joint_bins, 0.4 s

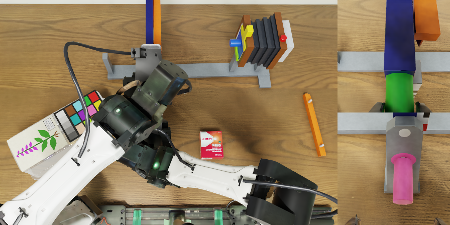R joints 69 102 63 -20 49 51, 267 75 125, 82 4 -57, 3 -100 -2, 42. L joints -43 79 78 -48 -32 -32, 326 72 280, 77 3 -64, 3 -100 -1, 16. Camera 22 31 890, 33 -1 -94, 0 -100 1

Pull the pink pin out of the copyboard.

117 137 123 158 121 116 111 128 128 128 128 128 128 0
